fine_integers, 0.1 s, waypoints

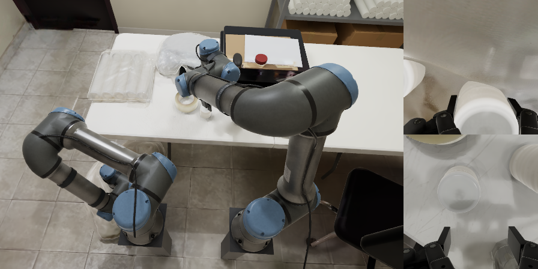R 524 -50 87, -9 -14 -99, 73 -68 3, 66. L 241 438 -401, 0 0 -100, -94 -34 0, 54. Camera -181 -4 972, 52 1 -85, 5 -100 2
52438,-5007,8715,27859,12088,-2132,6567,24140,43848,-40087,-25721,17960,11,5430

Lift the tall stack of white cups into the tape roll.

53160,-1648,8874,29907,8960,-500,6585,24138,43850,-40118,-25727,17974,16,4045
